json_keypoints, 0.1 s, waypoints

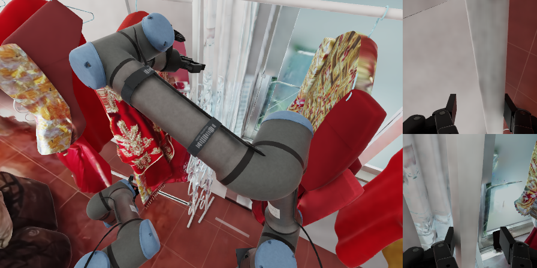R 585 -64 1629, 58 -71 -40, -78 -63 0, 53. L 721 497 572, 84 13 -53, -53 41 -74, 53. Camera -79 -40 1960, 68 -4 -74, -5 -100 1
{"right": {"points": [516.1, 20.8, 1677.6, 613.7, -41.4, 1629.3, 557.1, -87.3, 1629.0]}, "left": {"points": [620.6, 481.2, 635.8, 701.3, 511.8, 544.8, 740.3, 481.5, 598.4]}}

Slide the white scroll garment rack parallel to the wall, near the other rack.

{"right": {"points": [515.1, 18.5, 1677.7, 613.0, -43.2, 1629.3, 556.7, -89.3, 1629.0]}, "left": {"points": [623.6, 480.2, 638.0, 704.8, 511.9, 547.8, 743.5, 481.6, 601.3]}}
